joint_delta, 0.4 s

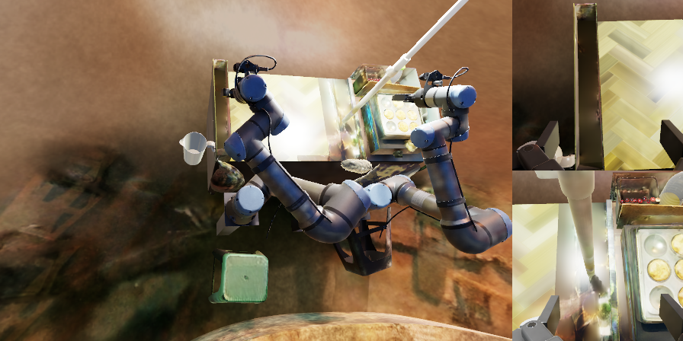R joints -73 -55 -111 -76 82 15, 381 -359 1322, 49 1 -87, -1 -100 -1, 87. L joints -46 -54 -112 -85 70 41, 373 350 1303, 46 -3 -89, -3 -100 2, 88. Camera -240 544 2297, 29 -22 -93, -7 -98 21

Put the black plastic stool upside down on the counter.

L571461485484523517500
